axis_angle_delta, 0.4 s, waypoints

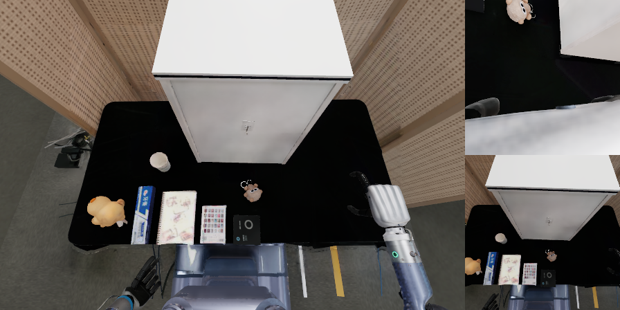R 317 -394 280, 40 43 -81, 91 -5 42, 90, tips -12 81 134, -17 156 142, -21 85 84, -35 80 71, -51 87 61. L 119 253 85, 92 -37 -17, -16 6 -99, 59, tips -16 96 123, -9 142 139, 6 84 83, 22 84 71, 39 90 64. Camera 193 -25 891, 38 0 -93, -1 -100 0

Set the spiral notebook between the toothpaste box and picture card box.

right position: 0.0 0.1 0.0; gripper: 9.5; thumb: 0.0 0.1 0.0; index: 0.0 -0.1 0.0
left position: -0.4 0.2 0.4; rotation: 0.42 0.77 0.49 0.2; gripper: 9.5; thumb: -0.1 -1.2 1.0; index: -0.3 1.6 -0.2
